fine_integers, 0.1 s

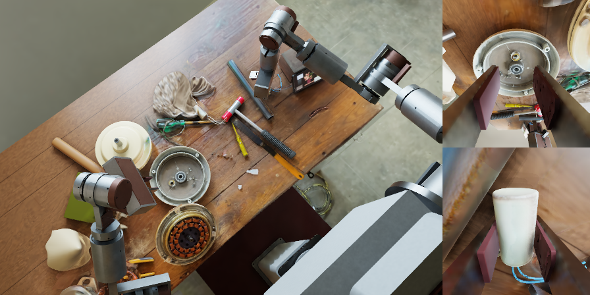R 524 -322 13, -6 -3 -100, 54 -84 0, 27. L 484 186 134, -5 -34 -94, 99 -16 1, 31. Camera 206 153 1206, 21 -18 -96, -65 -76 0
52377,-32200,1306,29983,8793,-1017,2690,48421,18621,13389,22031,18647,-3824,3086

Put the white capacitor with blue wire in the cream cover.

52315,-32219,2352,29983,8793,-1017,0,48127,18478,12955,22127,18664,-3862,3003
